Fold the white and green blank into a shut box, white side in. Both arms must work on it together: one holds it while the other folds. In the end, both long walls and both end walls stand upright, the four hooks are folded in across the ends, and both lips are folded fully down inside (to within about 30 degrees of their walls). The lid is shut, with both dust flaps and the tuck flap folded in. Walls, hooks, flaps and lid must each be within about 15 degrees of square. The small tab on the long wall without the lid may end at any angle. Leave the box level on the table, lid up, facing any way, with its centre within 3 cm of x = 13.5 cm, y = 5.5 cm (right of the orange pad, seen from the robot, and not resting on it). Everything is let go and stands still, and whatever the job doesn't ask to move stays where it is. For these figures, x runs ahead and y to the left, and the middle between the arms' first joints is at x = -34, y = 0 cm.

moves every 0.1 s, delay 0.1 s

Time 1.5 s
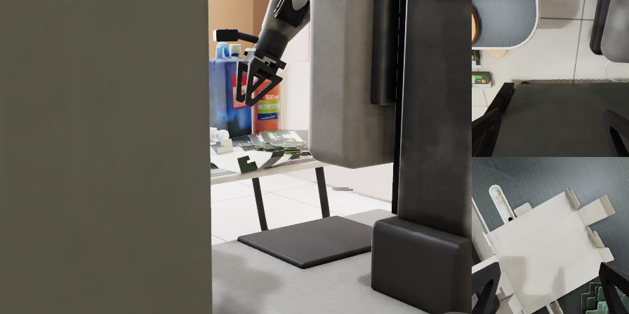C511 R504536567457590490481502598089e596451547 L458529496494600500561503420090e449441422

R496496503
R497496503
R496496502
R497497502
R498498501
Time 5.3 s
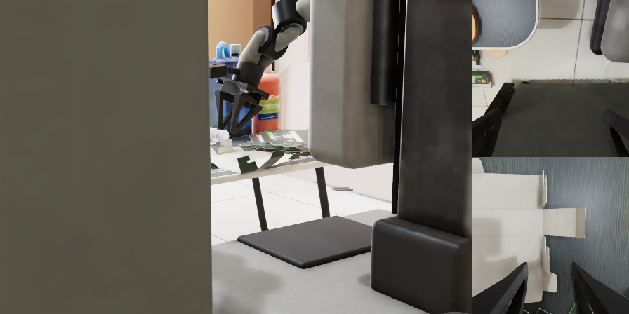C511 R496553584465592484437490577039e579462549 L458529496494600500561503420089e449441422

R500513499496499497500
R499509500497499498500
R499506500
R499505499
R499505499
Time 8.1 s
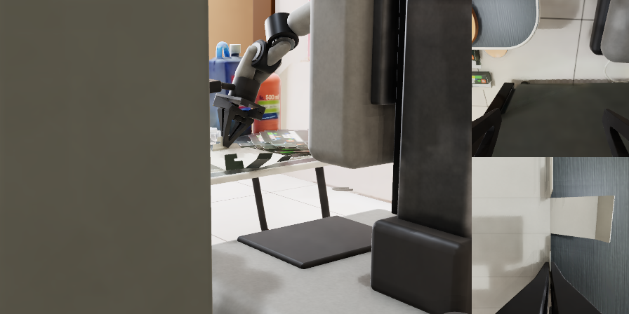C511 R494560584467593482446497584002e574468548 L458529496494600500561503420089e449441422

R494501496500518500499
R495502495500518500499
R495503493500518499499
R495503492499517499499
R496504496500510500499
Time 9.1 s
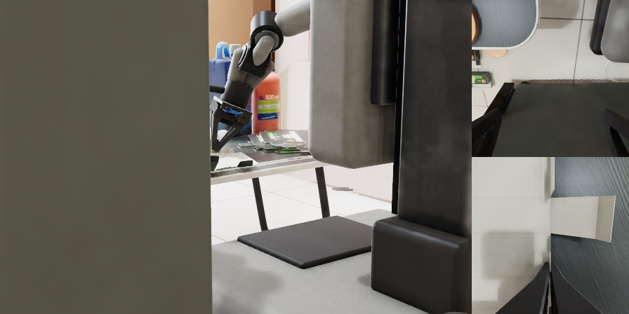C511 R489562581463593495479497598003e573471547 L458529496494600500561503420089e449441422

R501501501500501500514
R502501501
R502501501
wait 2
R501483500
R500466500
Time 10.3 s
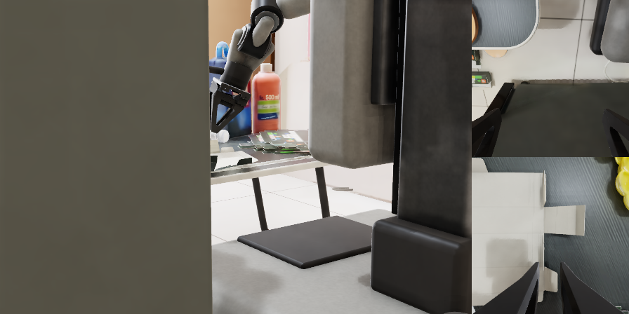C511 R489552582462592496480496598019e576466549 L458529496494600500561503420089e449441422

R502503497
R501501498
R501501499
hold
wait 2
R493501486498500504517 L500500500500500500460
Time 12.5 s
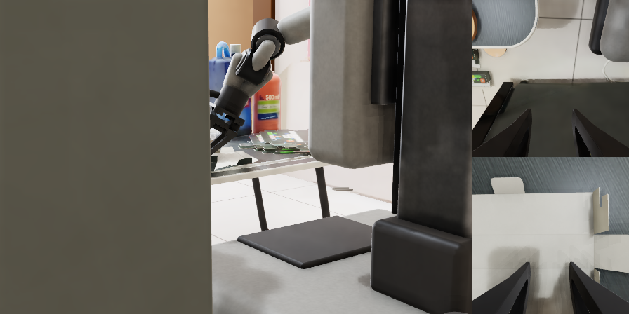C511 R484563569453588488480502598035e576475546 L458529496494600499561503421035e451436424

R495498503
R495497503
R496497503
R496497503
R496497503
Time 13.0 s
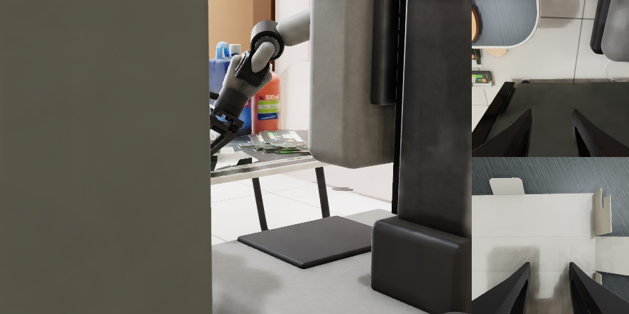C511 R483563569453588489480502598035e575475546 L458529496494600500561503420035e451436424

R497497502
R498499501
hold
hold
hold
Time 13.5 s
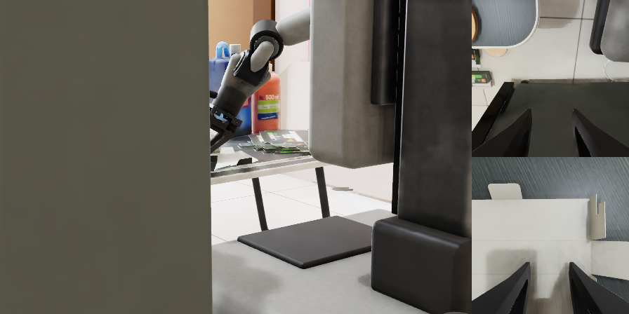C511 R482562570452587489480501598035e575476546 L458529496494600500561503421035e451436424

hold
R499501501
R497503501
R496504501
R496503499
R498504498
R500506498
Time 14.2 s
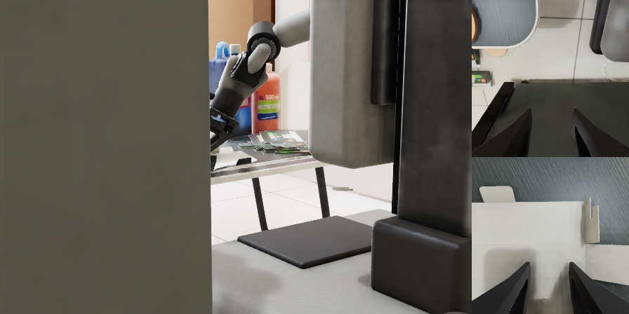C511 R481563571452587490480500598035e574476546 L458529496494600500561503421035e451436424

R501507497
R500500500500500500500
R500500500
hold
R501502498
R501504498
R501506498
R501507499
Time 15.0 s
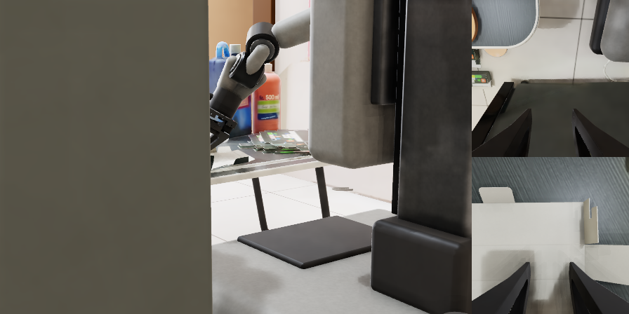C511 R479563571450586491480499598035e573477546 L458529496494600500561503421035e451436424

R502506499
R504506498
R505506498
R504506498
R504506497
R504505498
R504505498
R504505498
R504505498 L500502503500501500500e499502503
R504505498 L503508513500503498500e497506511
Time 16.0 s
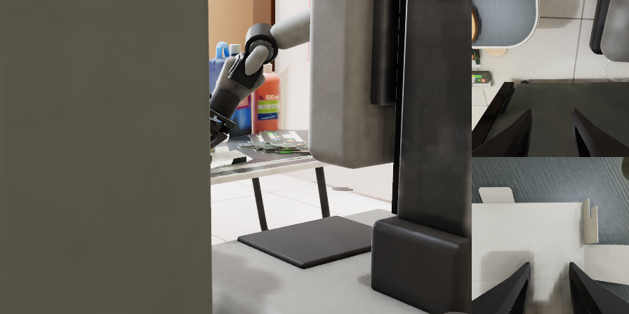C511 R478563572450586491480498598035e572477546 L458529496494600500561503420035e451437425

R504505498 L508515526501507496500e494512523
R504505498 L515521538502510495500e494517534
R504505498 L522525547502512494500e495521543
R504505498 L530527554503514492500e498523550
R504505498 L537526557503515491500e503524553
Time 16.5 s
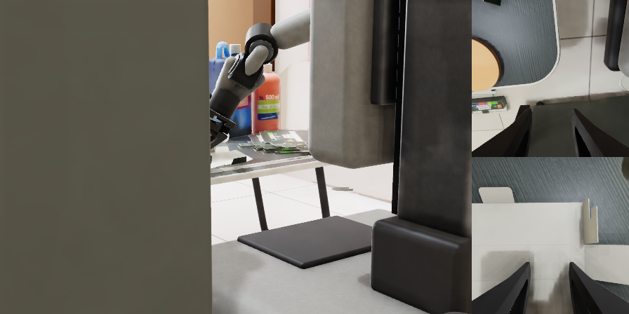C511 R478563572450586491480498598035e572477546 L462538513501600503549502413035e449443439

R504505498 L543524557503515492500e508524554
R504505498 L547520555503514492500e513522552
R504505498 L549516549503513492500e516519547
R504505498 L544512541503511493500e516515539
R504505498 L536508530502509495500e514511529
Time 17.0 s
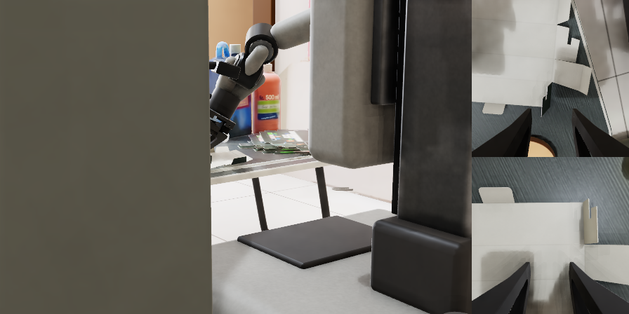C511 R478563572450586491480498598035e572477546 L481548541515599508527503404035e453452463

R504505498 L523505517501505497500e509507517
R504505498 L511503505e504504506
R504505498 L503503499
R504505498 L500503498
R504505498 L500502498
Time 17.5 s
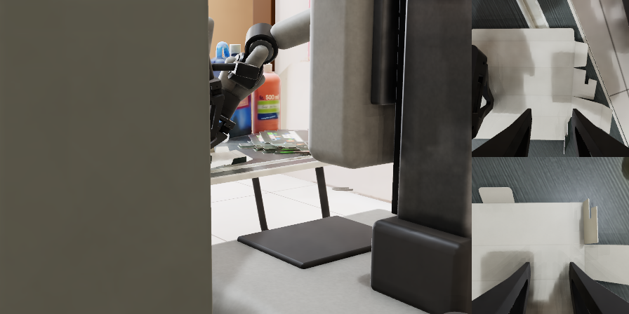C511 R478563572450586491480498598035e572477546 L489549547519598509521504402035e457455470

R504505498 L500502498
R504505498 L501502498
R504505498 L500502498
R504505498
R504505498
R504505498
R504505498
R504505498 L506500498505499505533
R504506498 L511500495510498510533
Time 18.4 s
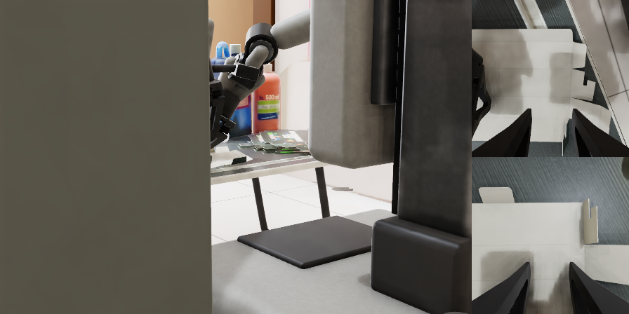C511 R478563572450586491480498598035e572477546 L490550547518598509522505403042e457455470

R504505498 L514501493513499512520
R504505498 L510501497513499513500
R504505498 L509504496513498513500
R504505498 L514508495512499513500
R504505498 L515518496507500507500
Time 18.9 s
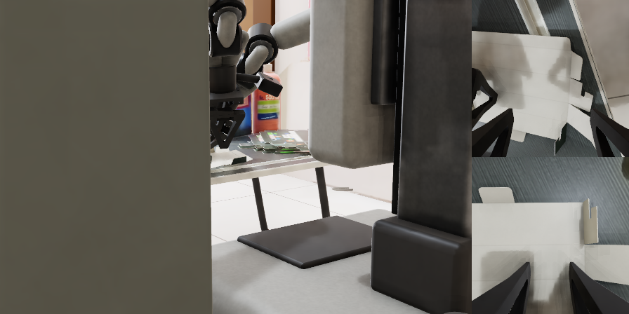C511 R478563572450586491480498598035e572477546 L494551544496595530522530407068e457458470

R504505498 L510526499503501501500
R504505498 L502522501
R504505498 L500515499
R504505498 L502506502501500501485
R504505498 L502504503501500501485
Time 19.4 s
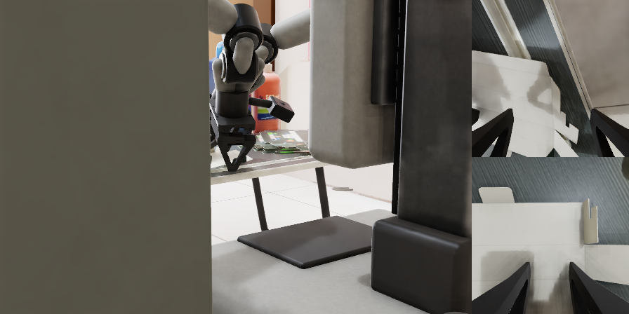C511 R478563572450586491480498598035e572477546 L498560543493594533521534408064e460466471

R504505498 L501504503501501500476
R504505498 L499504502501501501485
R504505498 L499504501496500500479
R504506497 L498503502492500499487
R504505497 L497500503486500498482
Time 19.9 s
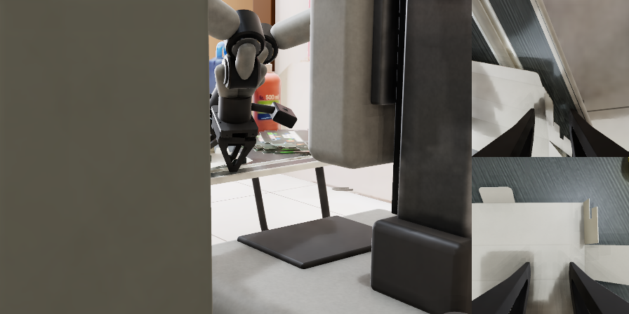C511 R478563572450586491480498598035e572477546 L499563542494595530520530407026e461467473

R504505497 L495497505483500498489
R504505497 L495495504481499497491
R503505496 L495494503481499497500
R503505496 L497494503489500499491
R503505497 L499496503498500500493
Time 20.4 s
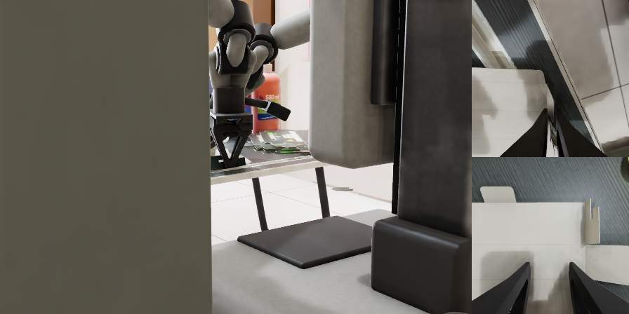C511 R478563572449586491480498598035e572477546 L497563543500600500522500402005e465462480

R504505497 L502498501
R504505497 L501498500
R503505497 L502498501
R503504497 L502498501
R504505497 L502498500
R503504497
R503504497 L501499500500500500520
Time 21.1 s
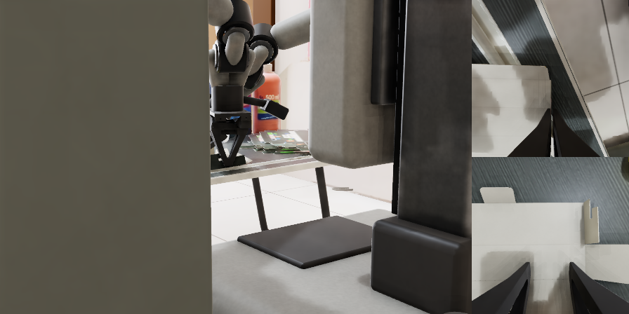C511 R478563572449586491480498598035e572477546 L497562543500600499522499402002e466462481

R503505497 L501500500499500500520
R503504497 L500500501500500500515
R503504497 L498500501
R504505497 L497500501
R503504497 L497500501
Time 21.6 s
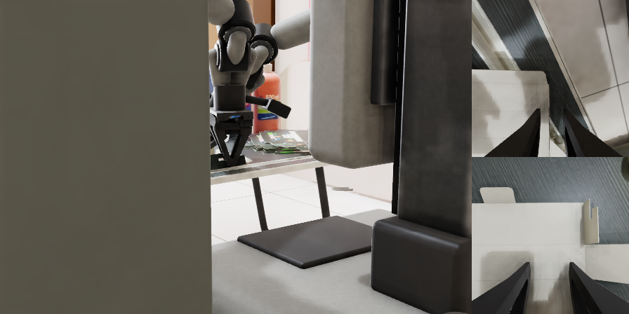C511 R478563572449586491480498598035e572477546 L498562543501600499521499402020e466461481

R503504497 L498500501
R503504497 L499484500
R503504497 L499468499
R503504497 L495468500
R503504497 L487479498
R503504497 L475490492500499494522
R503504497 L467495490502499487522
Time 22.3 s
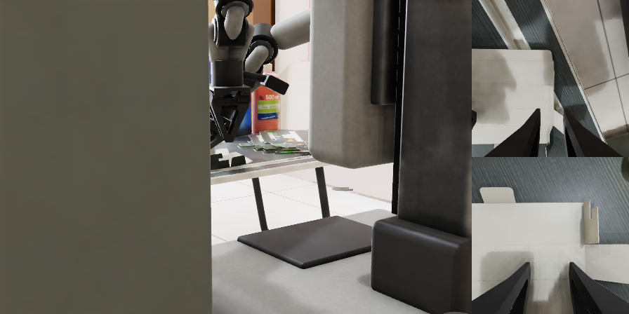C511 R478563572449586491480498598035e572477546 L497551544502600501520500402025e463454478

R503504497 L471499491501498491513
R503505497 L471503489501498491500
R503504497 L475503489502500485500
R503504497 L477504490500498490500
R503504497 L469508488500497491500
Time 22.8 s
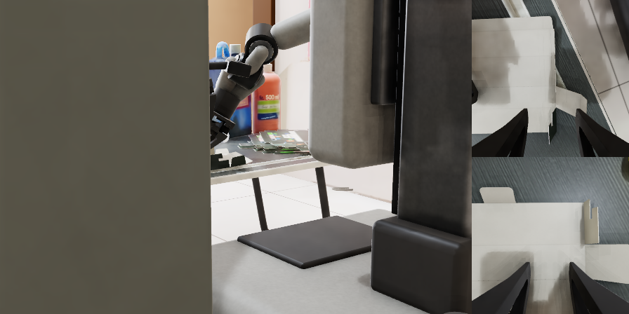C511 R478563572449586491480498598035e572477546 L483548541522597506520502402042e454452465

R503504497 L476507489502500485500
R503504497 L479507490501499490500
R503504497 L482522488498497498500
R503504497 L499527494
R503504497 L503529496
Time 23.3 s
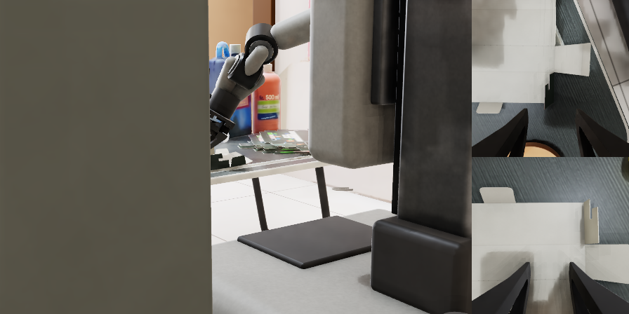C511 R478563572449586491480498598035e572477546 L473553538534594509522501403042e451455459

R503504497 L499521498
R503504497 L500515501
R503505497 L502514502
R503504497 L503511500
R504505497 L503507499
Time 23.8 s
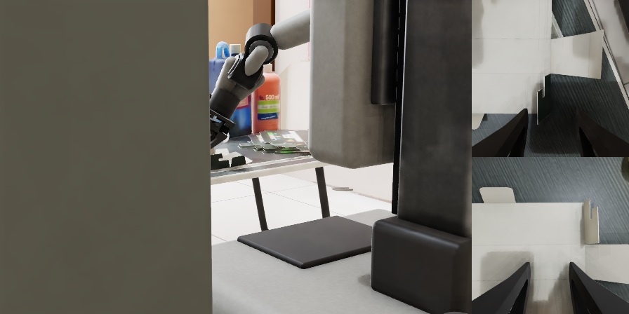C511 R478563572449586491480498598035e572477546 L472561537535593508522500402042e452461461

R503504497 L502503500
R503504497 L502502500500500500460
R503504497 L502502500500500500460
R503504497 L502502500501501500474
R503504497 L502503499500501500494
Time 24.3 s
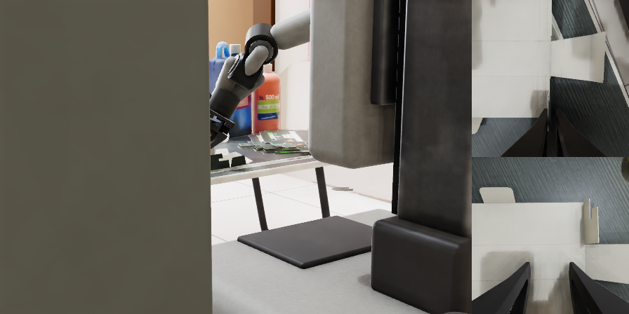C511 R478563572449586491480498598035e572477546 L473562538535593508522500402004e452462461

R503504497 L501503499
R503504497 L501502499
R503504497 L501502498
R503504497 L502501499498500507500
R503504497 L502498500497500513500
R503504497 L502496500497501517500
R503504497 L503495501497501516500
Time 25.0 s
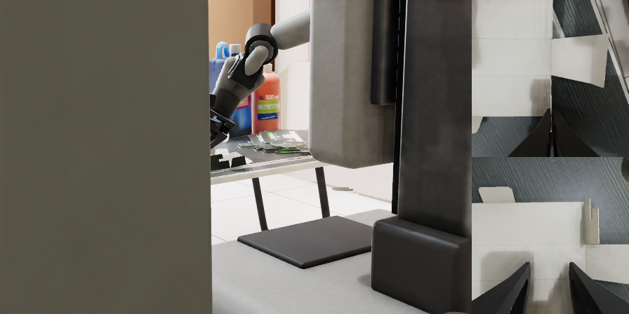C511 R478563572449586491480498598035e572477546 L473562538524597505522500402001e453460463

R503504497 L504495501497500516500
R503504497 L504495501497501516500
R503504497 L505496501497501516500
R503504497 L505496501497501516500
R503504497 L505497501498501509500
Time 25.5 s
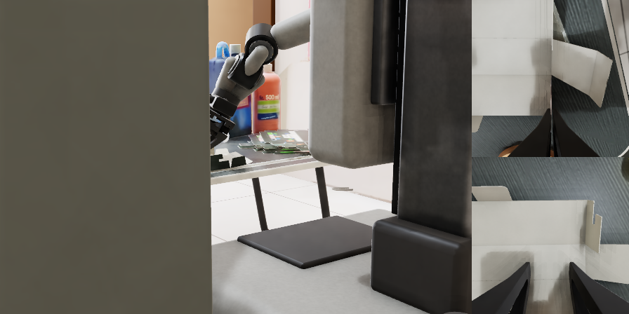C511 R478563572449586491480498598035e572477546 L474560538495600500522501403001e457456470

R503504497 L505498501
R503504497 L503499500499501500520
R503504497 L503499500499501500520
R503504497 L503499500500501500515
R503504497 L499499498
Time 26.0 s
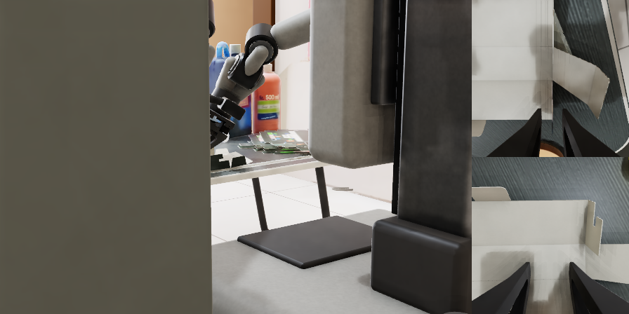C511 R478563572450586491480498598035e572477546 L475559539490599499521501402019e459455473

R503504497 L497499498
R503504497
R503504497
R503504497
R503504497
R503504497
R503504497
R503504497
R503504497
R503504497
R503504497
R503504497 L498486500
R503504497 L497471500
R503504497 L496470501
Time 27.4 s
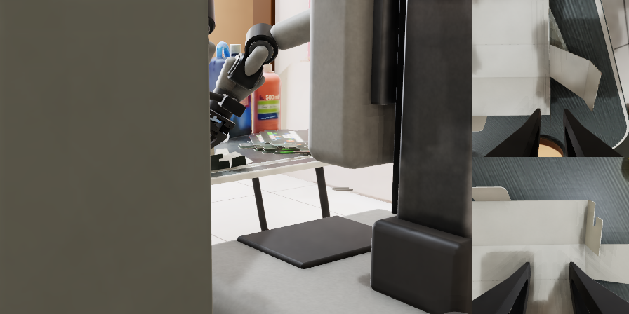C511 R478563572450586491480498598035e572477546 L475556538490599499520501402020e459454472

R503504497 L496483504501499493500
R503504497 L498493507502499486500
R503504497 L497497507503499483500
R503504497 L497501504502498483500
R503504497 L499506506502498482506
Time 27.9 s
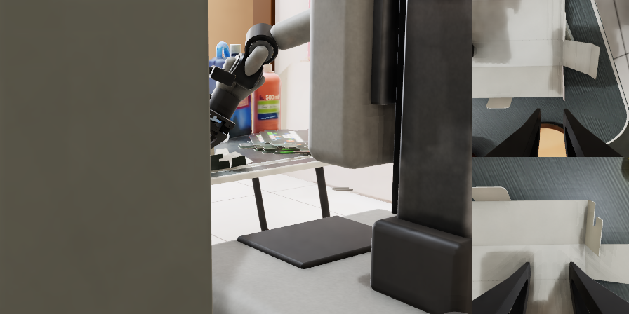C511 R478563572450586491480498598035e572477546 L474548542507600504520502402020e455450467

R503504497 L500509508502499481506
R503504497 L500512506502499480500
R503504497 L501512506502499480500
R503504497 L505516505502499480500
R503504497 L510518503502499481500
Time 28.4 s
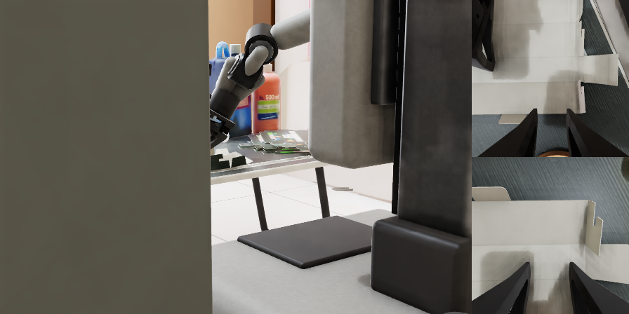C511 R478563572450586491480498598035e572477546 L473551547538592510521502402025e453459464

R503504497 L515520502502500480500
R503504497 L519519505503501480500
R503504497 L521522505502500486500
R503504497 L526526503500500491500
R503504497 L521517503501501495500
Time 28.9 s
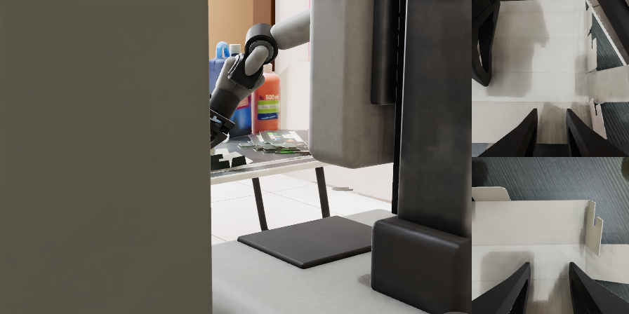C511 R478563572450586491480498598035e572477546 L477560549561578515523500403025e456473465

R503504497 L511509503
R503504497 L502505502
R503504497 L500506502
R503504497 L503508501
R503504497 L504509500
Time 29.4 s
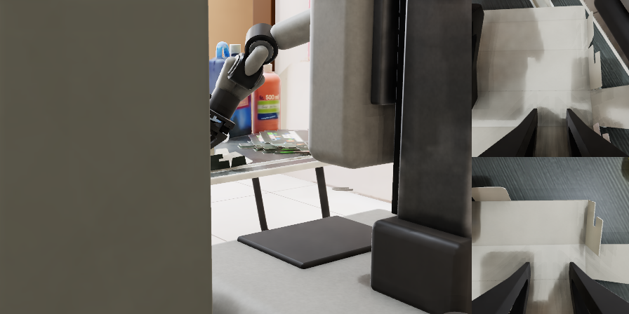C511 R478563572450586491480498598035e573477546 L481563549564575514521501402025e458477467

R503489497 L504508500
R503475497 L504508500
R508466506 L503508499
R509458518 L503508498
R512462521 L503507498
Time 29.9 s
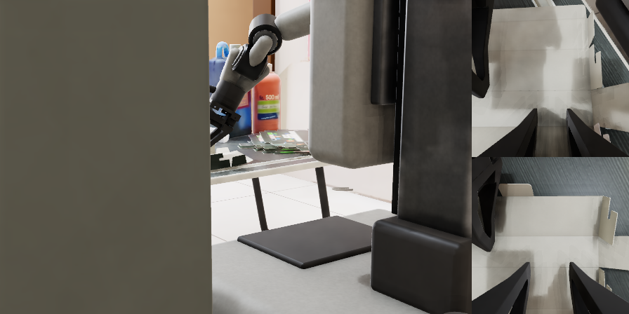C511 R482558570452587489479500598035e576473547 L481563550564575515521502402025e458477468

R516476521495501500519 L503507498
R517485519490500500519 L503507498
R516489519491500501510 L503507498
R507490513495500502500 L503507498
R502489510496500502500 L503507498
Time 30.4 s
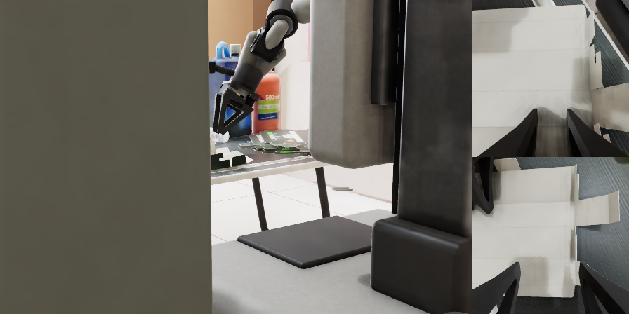C511 R492552578454587480480511597053e581467548 L481563550564575515521502402025e458477468

R502488509495500502500 L503507498
R503488511495500502500 L503507498
R500488509497500502500 L503507498
R499489508498500502500 L503507498
R498489507498500502500 L503507498
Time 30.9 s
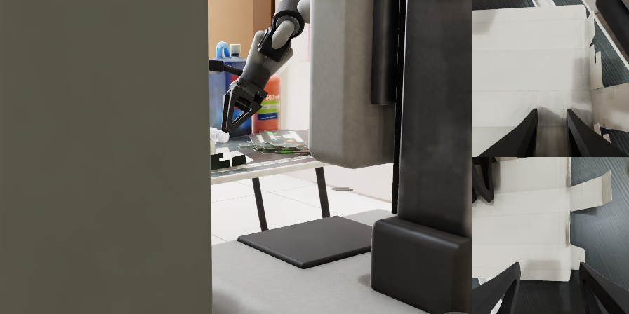C511 R496552581454585473480520596053e581467549 L481563550564575515521502402025e458477468

R499489508498500502500 L503507498
R499489507 L502507498
R498489508499499502500 L503507498
R497489507 L503507498
R496489507 L503507497
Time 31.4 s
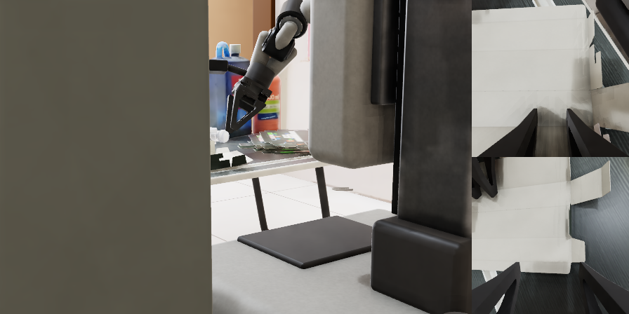C511 R498552582454584469481525595053e581466549 L481563550564575515521502402025e458477468

R494489504 L503507498
R493489504 L503507498
R493489504 L503507497
R493489504 L503507497
R495492503 L503507497
R497496500 L503507498
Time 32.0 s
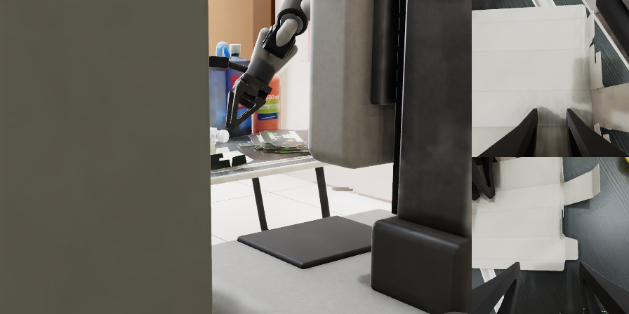C511 R497550584454583470481524595053e581466549 L481563550564575515521502402025e458477468

R499498499 L503507498
L503507497
L503507497
L503507497
L503507497
R498511503495500500500 L503507498
R497520505492500499500 L503507498
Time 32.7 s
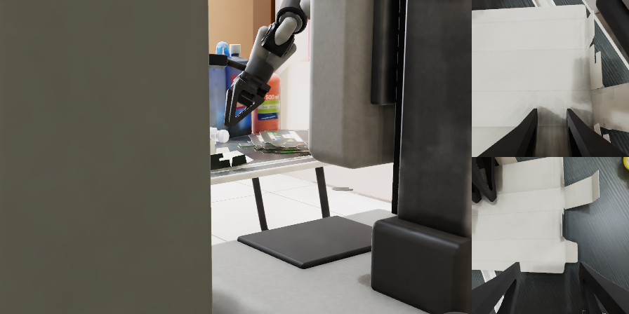C511 R496549584453583469480524595053e580466549 L481563550564575515521502402025e458477468

R498524505492500498500 L503507497
R497521497493499498500 L503507497
R495516496496499499500 L503507497
R494512497 L503507497
R496508498 L502507497
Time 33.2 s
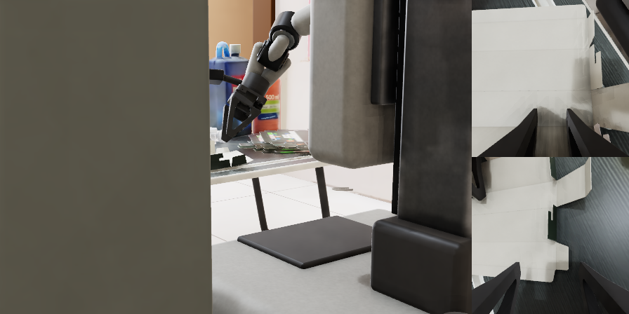C511 R495556586455580461479533592053e571471548 L481563550564575515521502402025e458477468

R498509497 L503507497
R500509498 L503507498
R500509498 L503507497
R499508499 L503507497
R500506499 L502507498
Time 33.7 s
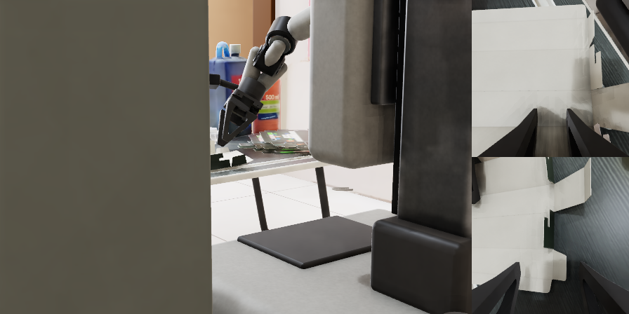C511 R493559586455580461479533592053e568472547 L481563550564575515521502402025e458477468

R501504498 L503507498
R502505498500500500488 L503507497
R502506498500501500488 L503507497
R502506498499501499483 L503507497
R502505500500501499490 L503507497
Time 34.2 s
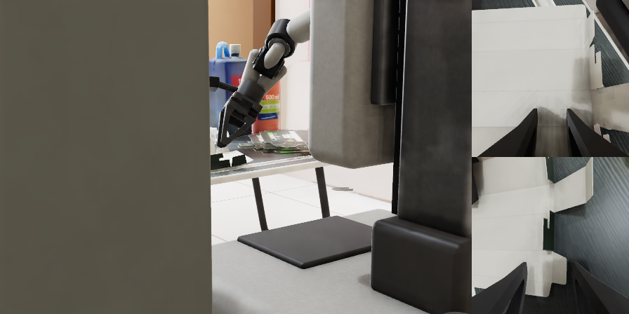C511 R493560585454580460479534592038e568473547 L481563550564575515521502402025e458477468

R502504500504501500485 L503507497
R502503500508500501491 L503507498
R504504500511501502486 L503507498
R505506500514502502491 L502507497
R506506500515501502492 L502507497
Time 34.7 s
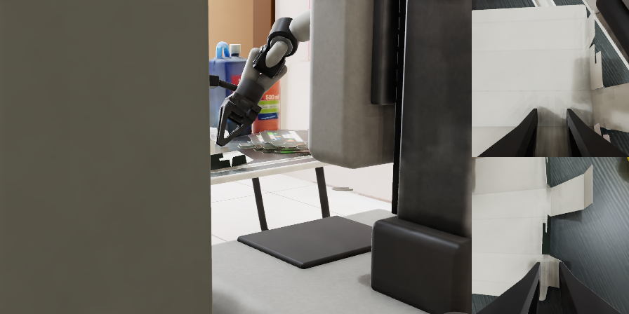C511 R492560586452583471478520595014e573473547 L481563550564575515521502402025e458477468

R505505500515501502500 L502507497
R505504501509501501491 L502507497
R505504499502501500493 L502507497
R504503500 L502507498
R503504500 L502507497
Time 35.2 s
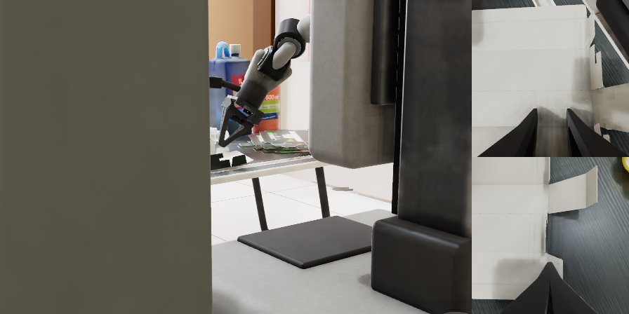C511 R493560585449585485477504597000e579473547 L481563550564575515521502402025e458477468

R502504500 L502507497
R502503499 L502507497
R502503500 L502507497
R501502500 L502507497
L502507497
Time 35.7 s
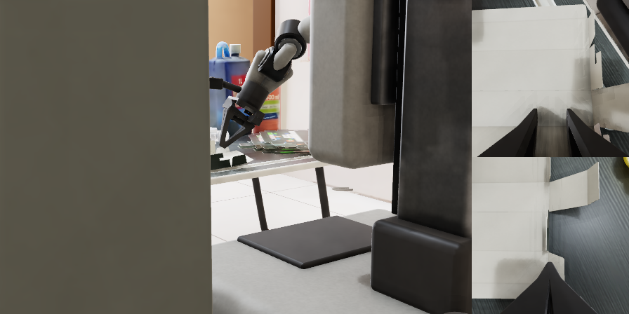C511 R493561585449585485478504597000e579473547 L481563550564575515521502402025e458477468

L502507497
L502507497
L502507497
L502507497
R501496501493501499540 L502507497
R503492502486501497540 L502507497
R501494504483501497531 L502507497
R498497508485501497511 L502507496
R497502501485499496500 L501507496
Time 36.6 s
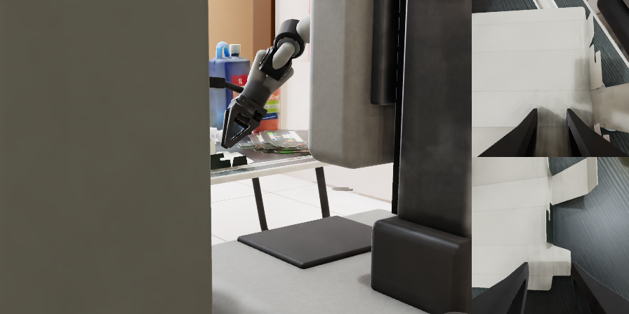C511 R495561586452582470481524595038e575473547 L481563551564575515521502402025e458477468

R494503496485498497500 L502507496
R493499495492499499500 L502507496
R494499493 L502507496
R497497494 L502507496
R502498496 L502507496
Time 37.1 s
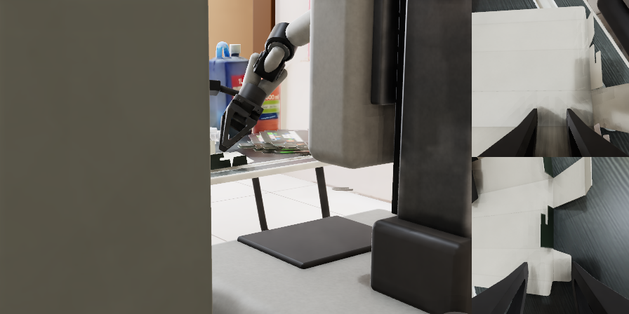C511 R494561585455578457480538590039e565474547 L481563551564575516521502402025e458477468

R504498496502500500500 L502507496
R503497495503500500500 L502507496
R503498494507501501500 L502507496
R504499495510501501500 L502507496
R505501500511501501500 L502507496
